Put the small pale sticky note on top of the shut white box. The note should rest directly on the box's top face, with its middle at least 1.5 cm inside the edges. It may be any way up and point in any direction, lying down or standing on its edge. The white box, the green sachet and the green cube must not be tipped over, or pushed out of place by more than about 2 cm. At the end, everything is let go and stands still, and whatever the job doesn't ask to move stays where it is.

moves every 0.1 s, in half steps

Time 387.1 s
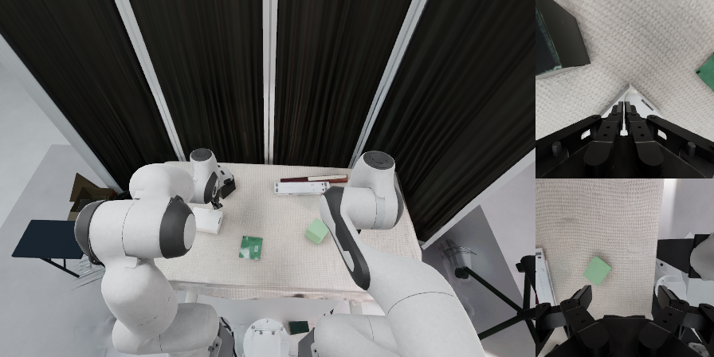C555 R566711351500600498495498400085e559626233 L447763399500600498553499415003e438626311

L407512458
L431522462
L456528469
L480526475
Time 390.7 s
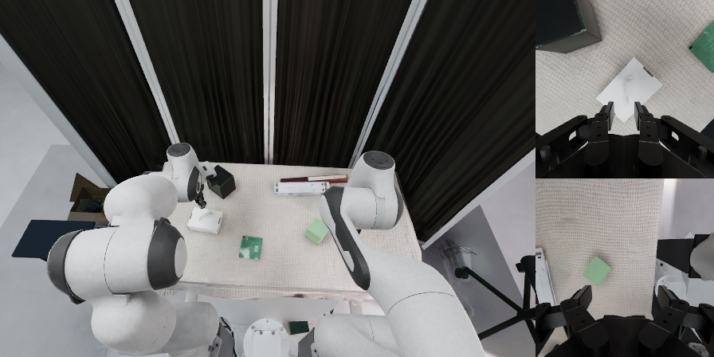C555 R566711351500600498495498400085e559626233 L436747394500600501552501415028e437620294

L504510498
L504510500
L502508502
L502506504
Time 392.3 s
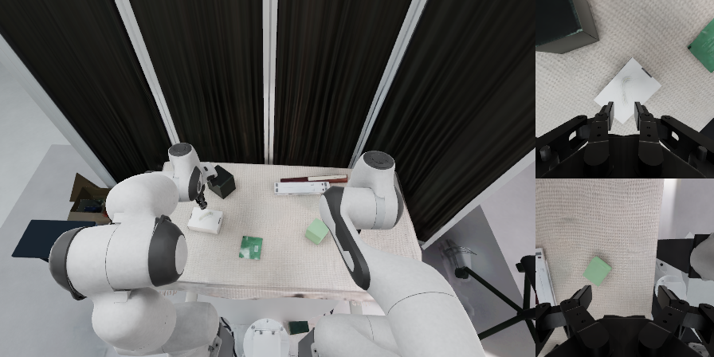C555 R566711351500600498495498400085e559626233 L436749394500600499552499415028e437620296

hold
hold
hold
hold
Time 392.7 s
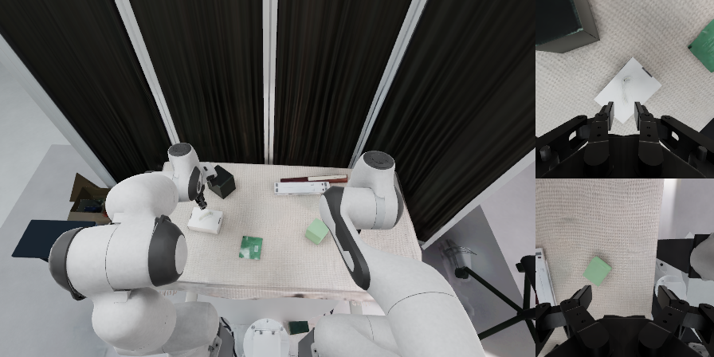C555 R566711351500600498495498400085e559626233 L436749394500600499552499415028e437620296

hold
hold
hold
hold
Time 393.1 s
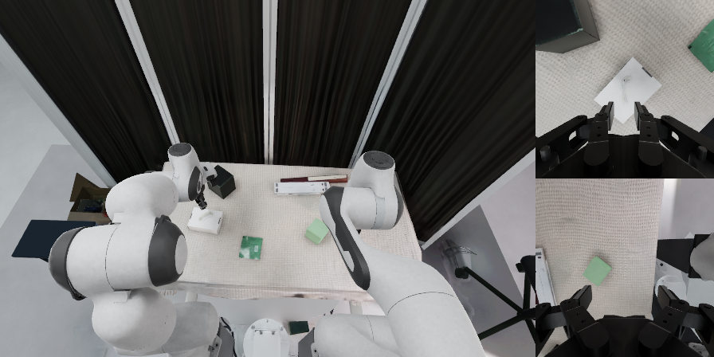C555 R566711351500600498495498400085e559626233 L436749394500600499552499415028e437620296

done
